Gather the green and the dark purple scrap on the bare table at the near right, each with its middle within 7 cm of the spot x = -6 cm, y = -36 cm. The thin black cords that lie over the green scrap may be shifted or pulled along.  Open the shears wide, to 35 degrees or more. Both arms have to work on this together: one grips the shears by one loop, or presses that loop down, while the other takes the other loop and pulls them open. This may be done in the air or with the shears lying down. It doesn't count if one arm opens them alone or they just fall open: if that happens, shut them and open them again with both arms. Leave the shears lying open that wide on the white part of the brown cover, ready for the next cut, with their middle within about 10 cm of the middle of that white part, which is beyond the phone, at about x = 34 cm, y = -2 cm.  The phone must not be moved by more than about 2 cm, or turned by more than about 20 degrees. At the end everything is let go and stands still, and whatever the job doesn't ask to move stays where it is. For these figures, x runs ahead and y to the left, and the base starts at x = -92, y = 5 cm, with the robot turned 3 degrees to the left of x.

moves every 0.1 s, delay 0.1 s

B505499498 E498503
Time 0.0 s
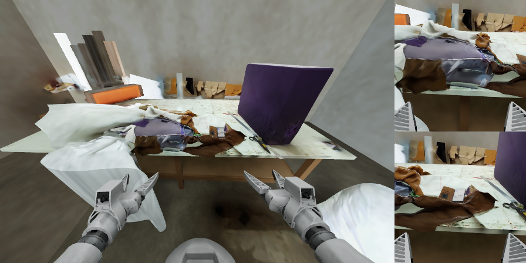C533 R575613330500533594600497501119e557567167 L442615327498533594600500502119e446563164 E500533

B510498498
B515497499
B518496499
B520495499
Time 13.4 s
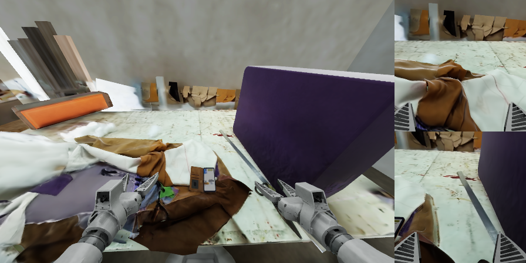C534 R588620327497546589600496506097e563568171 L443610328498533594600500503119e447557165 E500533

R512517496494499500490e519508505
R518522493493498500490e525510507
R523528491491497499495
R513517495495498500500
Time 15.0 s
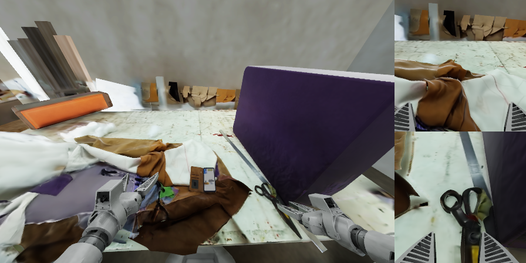C533 R611656312492575566599498516057e588581180 L439612325497533594600500503119e443560162 E500533

R507508498498499500500
R505506499498499500500
R505504500
R505504500499500499500
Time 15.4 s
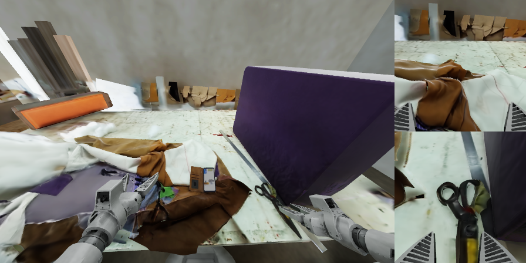C533 R613659311491577563599498517057e592581182 L439612325497533594600500503119e443560162 E500533

R505504500499500499500
R505504500498500499500
R505505498
R503503499
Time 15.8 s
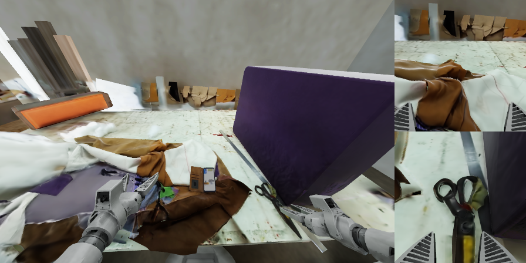C533 R615660311491578562599498517057e593582183 L439612325497533594600500503119e443560162 E500533

R502501500
hold
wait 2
R501511511
R501521520500502500500
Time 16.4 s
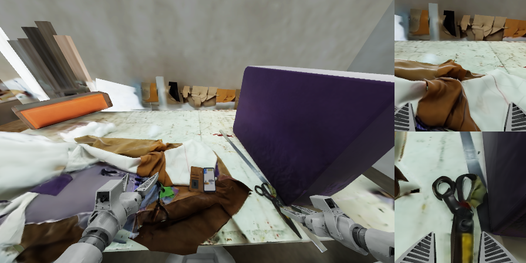C533 R616662311491579561599498517057e593582184 L439612325497533594600500503119e443560162 E500533

R502515518
R502512516
R502515514500502500500
R502513514
